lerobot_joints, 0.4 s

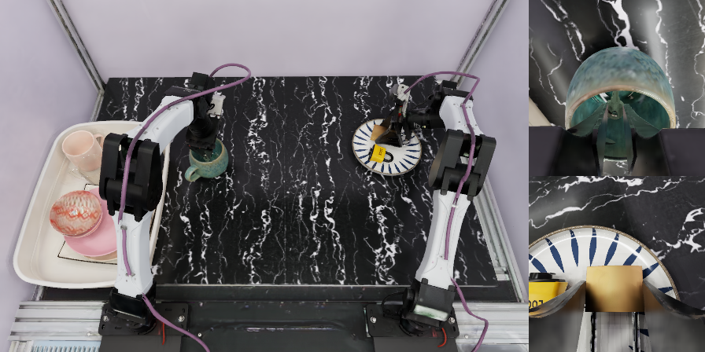R joints -15 154 132 -64 -62 -81, 533 -311 30, 27 84 -47, 94 -33 -6, 57. L joints -15 125 102 -51 0 -1, 437 194 66, 27 -7 -96, -24 -97 0, 19. Camera -176 11 962, 51 2 -86, 1 -100 -2
{"right_j1.pos": -15.2, "right_j2.pos": 153.8, "right_j3.pos": 131.6, "right_j4.pos": -63.7, "right_j5.pos": -61.9, "right_j6.pos": -80.8, "right_grip.pos": 65, "left_j1.pos": -14.8, "left_j2.pos": 124.7, "left_j3.pos": 101.7, "left_j4.pos": -51.3, "left_j5.pos": 0.2, "left_j6.pos": -0.8, "left_grip.pos": 21}

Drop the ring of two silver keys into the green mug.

{"right_j1.pos": -15.1, "right_j2.pos": 153.8, "right_j3.pos": 131.4, "right_j4.pos": -63.8, "right_j5.pos": -60.8, "right_j6.pos": -80.9, "right_grip.pos": 19, "left_j1.pos": -15.2, "left_j2.pos": 123.1, "left_j3.pos": 99.7, "left_j4.pos": -50.6, "left_j5.pos": -0.2, "left_j6.pos": -0.5, "left_grip.pos": 0}
